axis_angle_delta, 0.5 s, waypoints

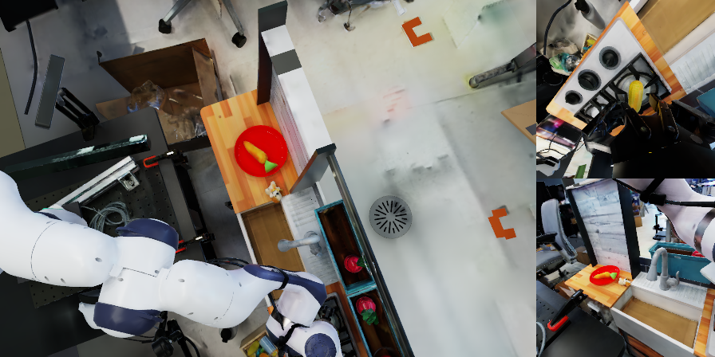R 610 -479 175, 13 -11 -98, 65 76 0, 51. Camera 534 -187 1388, 5 16 -99, 95 -31 0

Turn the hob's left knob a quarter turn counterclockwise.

position: -4.4 0.4 3.2; rotation: 0.64 0.73 -0.23 3.9; gripper: 5.0
